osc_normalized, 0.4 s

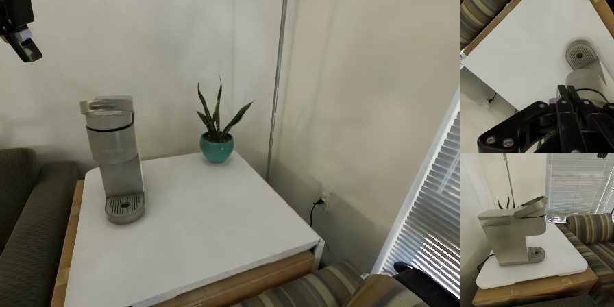R 475 90 459, 33 -8 -94, -22 96 -16, 6. Camera 317 -347 503, 76 46 -46, 54 -84 5

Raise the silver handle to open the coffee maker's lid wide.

[0.185, -0.004, -0.188, 0.087, -0.032, 0.289, 1.00]
